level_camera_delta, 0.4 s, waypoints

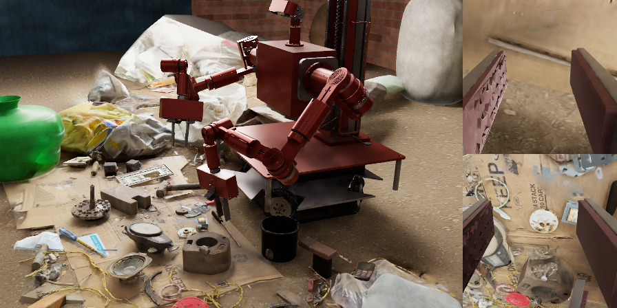R -199 624 1828, -5 94 -35, 93 17 33, 45. L -26 787 1548, 16 98 6, -62 6 78, 34. Camera 898, 0 34 94, 100 0 0

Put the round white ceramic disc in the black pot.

R500500500500500500501 L362542549496538534501
